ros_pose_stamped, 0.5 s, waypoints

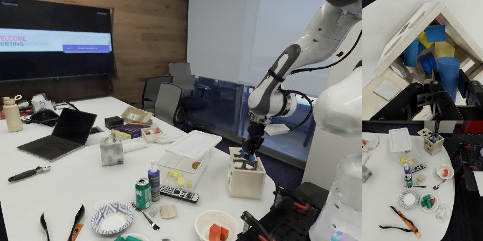R 413 -229 182, 7 13 -99, 5 99 13, 28. Camera -38 571 649, 71 -62 -33, -65 -76 2
pose: {position: {x: 0.4135, y: -0.2285, z: 0.1818}, orientation: {x: 0.029, y: 0.997, z: 0.065, w: 0.032}}
gripper: {position: 0.0275}

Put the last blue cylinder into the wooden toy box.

pose: {position: {x: 0.4185, y: -0.2419, z: 0.1871}, orientation: {x: 0.068, y: 0.995, z: 0.066, w: 0.036}}
gripper: {position: 0.0003}
